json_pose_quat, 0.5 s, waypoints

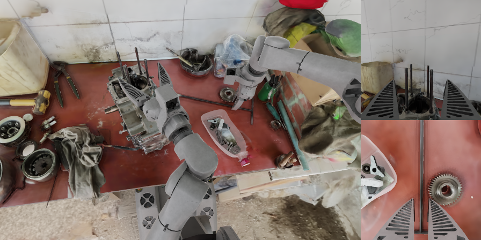R 566 -264 28, 0 0 -100, 94 -34 0, 33. L 541 135 311, 92 37 -10, 38 -93 1, 119. Camera 109 116 830, 45 -13 -88, -15 -99 8
{"right": {"position": [0.566, -0.264, 0.028], "rotation": [0.001, -0.817, -0.577, -0.002], "gripper": 0.033}, "left": {"position": [0.541, 0.135, 0.311], "rotation": [0.127, -0.727, -0.145, -0.660], "gripper": 0.119}}

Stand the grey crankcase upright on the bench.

{"left": {"position": [0.571, 0.153, 0.310], "rotation": [0.134, -0.725, -0.146, -0.660], "gripper": 0.120}}
